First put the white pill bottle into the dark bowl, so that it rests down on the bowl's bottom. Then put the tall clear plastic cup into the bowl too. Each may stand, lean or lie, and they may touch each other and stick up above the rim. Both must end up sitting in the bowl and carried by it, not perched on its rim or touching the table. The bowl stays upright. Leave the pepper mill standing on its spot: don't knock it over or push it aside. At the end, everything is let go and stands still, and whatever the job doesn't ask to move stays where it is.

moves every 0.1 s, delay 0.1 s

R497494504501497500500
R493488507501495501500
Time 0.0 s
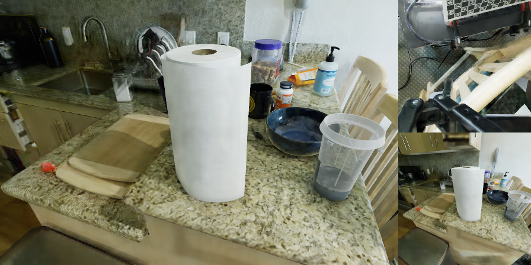C533 R637581357499596471408488462087e668478266

R485474517502489502500
R478461524503484502500
R469448533503478503500
R462440540503473503500
R455443548503470503500
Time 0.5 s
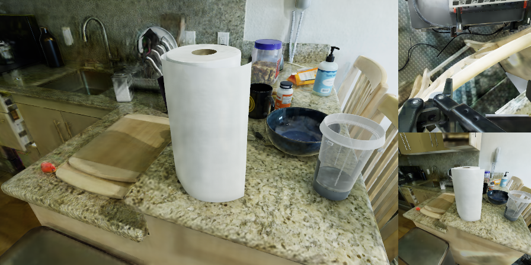C533 R631570364501597477417488446087e667478269

R450448554503469503500
R445460559502468503500
R442470563502468503500
R440483566502468503500
R439491569502469503500
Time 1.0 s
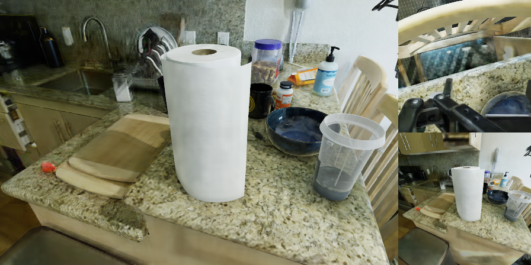C533 R613553383504599487445491417087e659476283

R438498571502470503500
R436501574504470503500
R436502574504470504500
R436502574505471504500
R441501568504473504500
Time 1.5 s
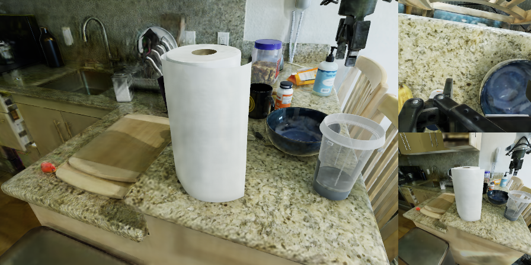C533 R591553406504600493480494402087e641479303

R445500564504475503500
R454500555504479503500
R461499547503482503500
R472498535501487503500
R479497526500490503500
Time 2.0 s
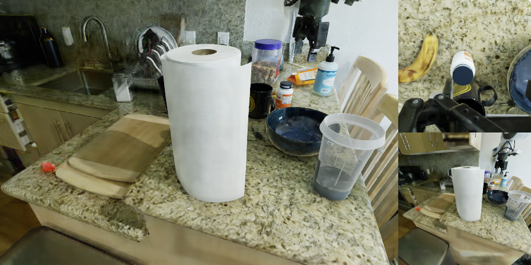C533 R572555426502600501510500400087e627488319

R488496516499494502500
R493496509499496502500
R496496504498498502500
R497496501498498502500
R497496500
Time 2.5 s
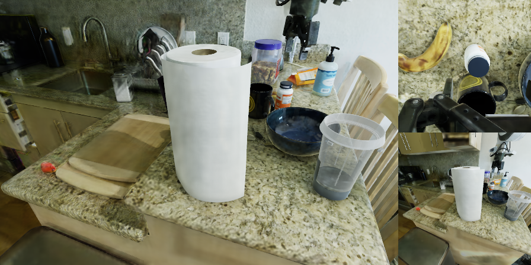C533 R570554430501600501514501401087e624492323

R497497500
R498498500
hold
hold
hold
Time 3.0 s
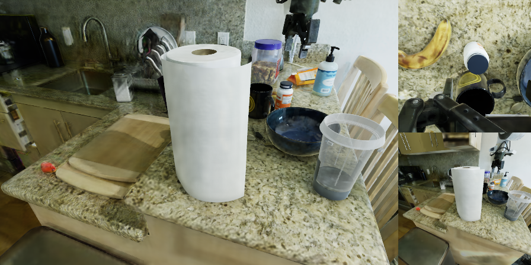C533 R569554431500600500515500401087e624492324

hold
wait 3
R499515500
R498530500
R498531500
R497540501
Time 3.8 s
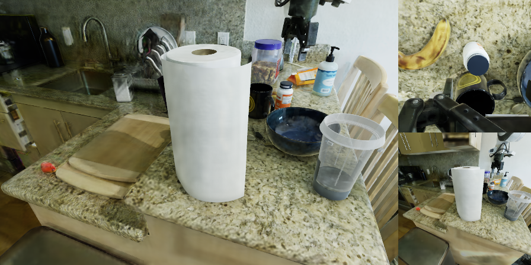C533 R568558430501600498515498401087e624493325

R497543501
R497540500
R498537499
R498532498
R499530498
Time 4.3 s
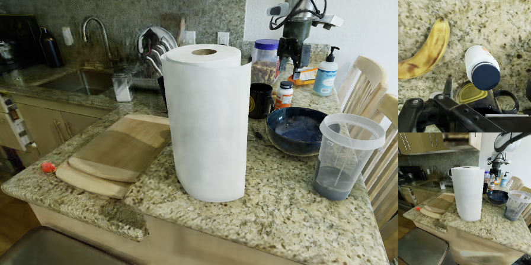C533 R568571431501600498515498401087e623494326

R499530498
R500522498
R500520498
R499518498
R499518498
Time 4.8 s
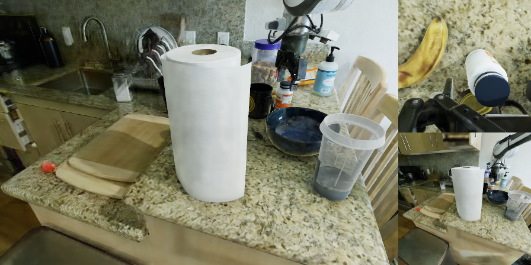C533 R568580431501600498515498401087e622495327

R499515498
R500514498
R500512499
R499512499
R499512499
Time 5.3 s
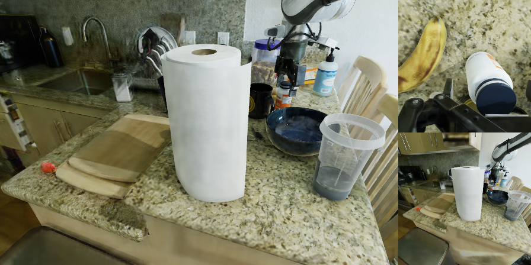C533 R568584431501600498515498401087e622496327

R499513499
R499512498
R500509498
R500506498
R500503499
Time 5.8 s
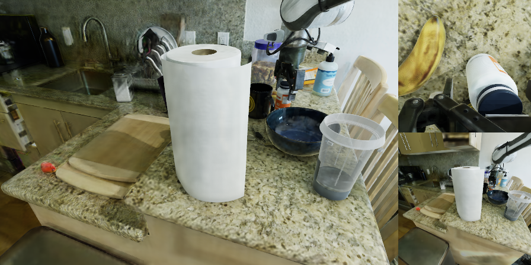C533 R568587431501600498515498401087e621496327

R499502499
R499502499
R500502498
R500501497
R501499496
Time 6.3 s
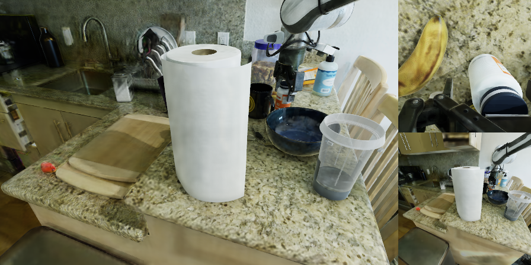C533 R567589432500600499515499401087e621496327

R500497496
R500496497
R500497498
hold
hold
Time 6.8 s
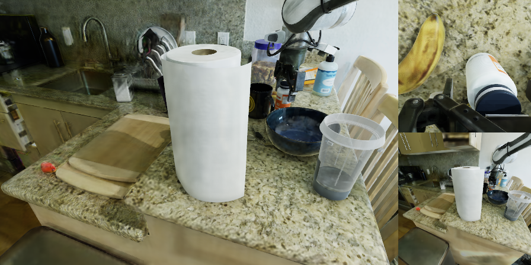C533 R567588430499600500515500401087e622495326

R501502501
R501502501
R500501502
R500501502
R500500502
R500500502500501499460
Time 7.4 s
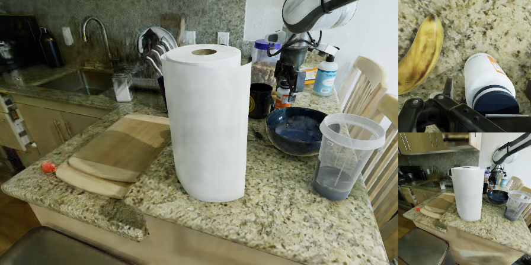C533 R567588430500600500515500401087e622495326

R500500502500501499460
R500500502500500499460
R499501502500500499460
R499501502500500499460
R500501502500500499460
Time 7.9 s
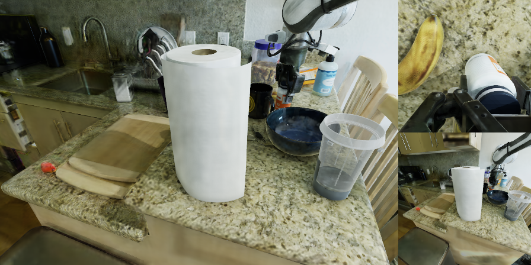C533 R567588430500600500515500401054e622495326

R500501502500501499460
R500501502500501499460
R500501502500501499460
hold
hold
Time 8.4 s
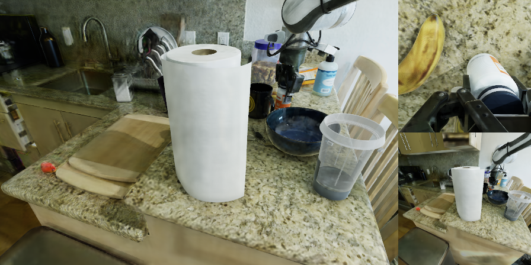C533 R567588431500600500515500401051e622495326

hold
R502501499
R502491499
R502481499
R501456499
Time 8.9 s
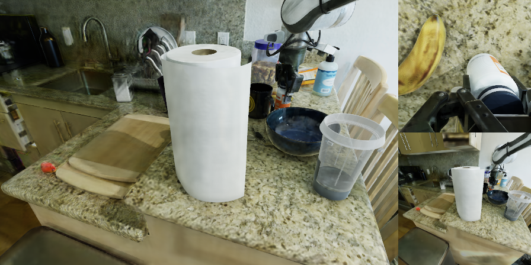C533 R567588431500600500514500401051e622495326

R501434499
R499418491
R499411481
R497436455
R494465432
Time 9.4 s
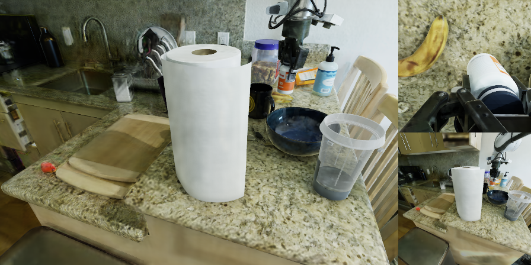C533 R566563428501600500514500401051e624491322

R493492415
R494508405
R497512413
R501511423502499503490
R505507441502499503490
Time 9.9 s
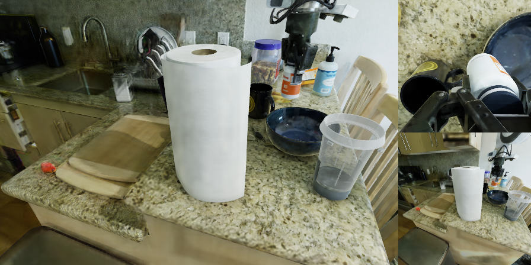C533 R561563401503600498514497401051e630483308

R507503455503499503490
R507500471503499503490
R506498482503499503490
R504498489503499503490
R503497493503499502490
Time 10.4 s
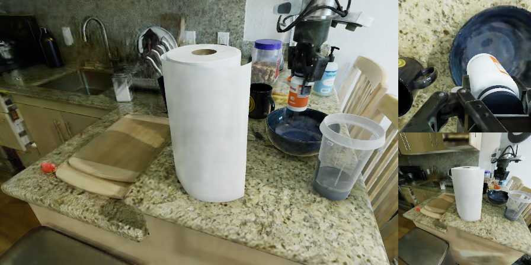C533 R562565392503600497514497401051e636479301

R502497494503499502490
R502496494503499502490
R502496494502500502490
R502497495
R502499497
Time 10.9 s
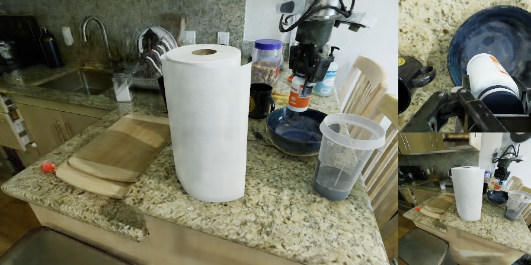C533 R562564390501600499515499401051e638478299

hold
R501501502
R500501503
R499501503
R499501503
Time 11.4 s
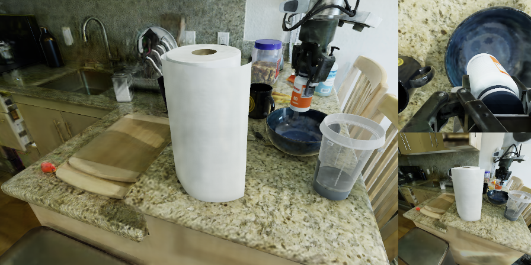C533 R563564389500600500514500401051e639478298

R498501502
R498501502
R498501502
R498501502
R498500502
R498499502
R499499502
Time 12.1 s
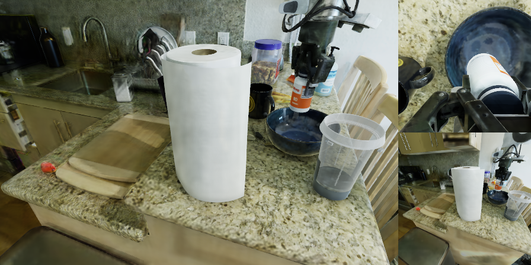C533 R563565390501600500514500401051e639478298

R499498502
hold
hold
hold
hold
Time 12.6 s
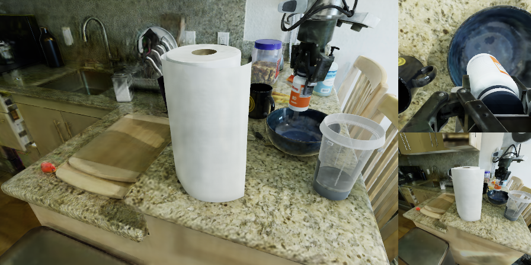C533 R563564390500600500514500401051e638478299

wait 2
R500515500
R500529501
R500530502
R500534502
R500532501
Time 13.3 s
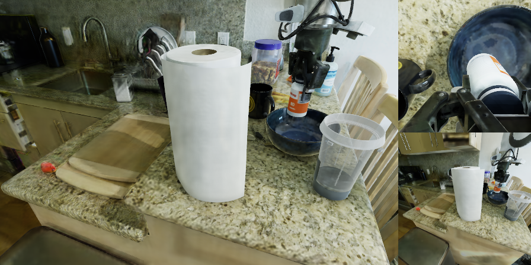C533 R563571391502600499514499401051e636479301

R500529500
R500525499
R500519499
R500515498
R500513498
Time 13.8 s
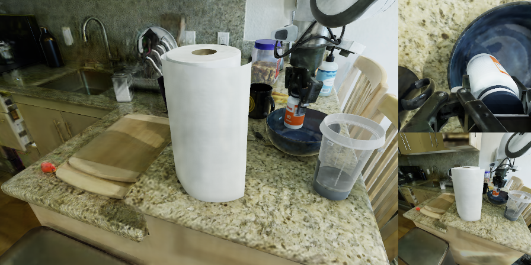C533 R562579392503600499514499401051e634480303

R500512497
R500512497
R500512497
R500513497
R500510497
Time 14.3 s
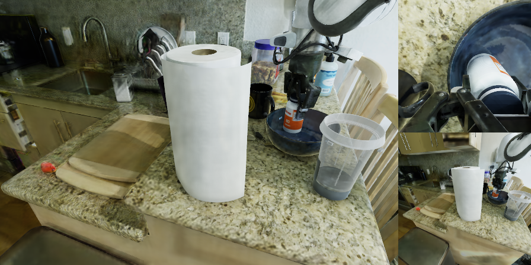C533 R562583392503600500514499401051e633480304

R500507497
R500504497
R500503497500499503490
R500502496
R501501496
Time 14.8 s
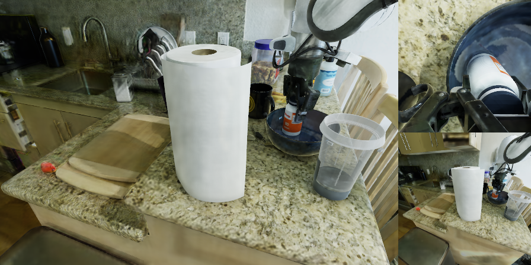C533 R562585392502600500514499401051e633480304

R502500497
R502499498
R501498498
R500498499
R499498499
